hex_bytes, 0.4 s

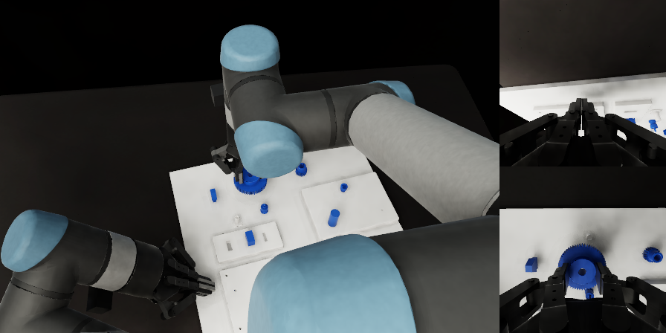R 0 692 464, 0 100 1, 96 0 26, 31. L -77 722 263, 67 74 6, -9 0 100, 1. Camera 755, 0 82 57, 100 0 0

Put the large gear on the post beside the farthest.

805805828800800800FEB800800800800800800FED
